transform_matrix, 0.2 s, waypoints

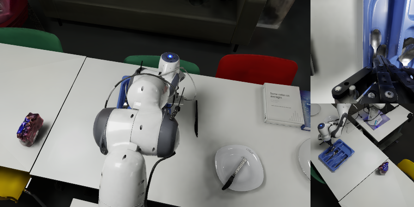R 686 3 76, 2 3 -100, -16 99 2, 0. Camera 12 -95 1110, 53 12 -84, 22 -98 0
matrix: -0.987 -0.161 0.016 0.686 -0.161 0.987 0.026 0.003 -0.020 0.023 -1.000 0.076; gripper: 0.000

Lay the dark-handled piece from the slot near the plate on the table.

matrix: -0.988 -0.153 -0.004 0.683 -0.153 0.988 0.002 0.003 0.004 0.002 -1.000 0.077
